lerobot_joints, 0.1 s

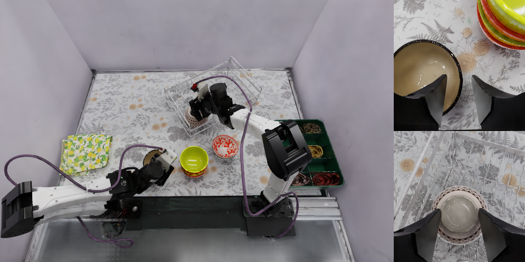R joints 29 102 65 6 -18 -10, 409 -21 128, 56 67 -49, 76 -65 -1, 57. L joints -68 52 20 -13 -25 -14, 151 111 60, 64 -42 -64, -63 -76 -13, 38. Camera -127 -29 888, 48 1 -88, -1 -100 -1
{"right_j1.pos": 29.2, "right_j2.pos": 102.3, "right_j3.pos": 65.4, "right_j4.pos": 6.1, "right_j5.pos": -18.3, "right_j6.pos": -9.5, "right_grip.pos": 66, "left_j1.pos": -67.6, "left_j2.pos": 52.3, "left_j3.pos": 20.0, "left_j4.pos": -12.9, "left_j5.pos": -24.8, "left_j6.pos": -13.8, "left_grip.pos": 44}

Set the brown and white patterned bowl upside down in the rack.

{"right_j1.pos": 29.5, "right_j2.pos": 103.4, "right_j3.pos": 65.6, "right_j4.pos": 6.0, "right_j5.pos": -17.8, "right_j6.pos": -9.1, "right_grip.pos": 19, "left_j1.pos": -67.7, "left_j2.pos": 52.6, "left_j3.pos": 20.0, "left_j4.pos": -12.3, "left_j5.pos": -25.6, "left_j6.pos": -13.7, "left_grip.pos": 45}
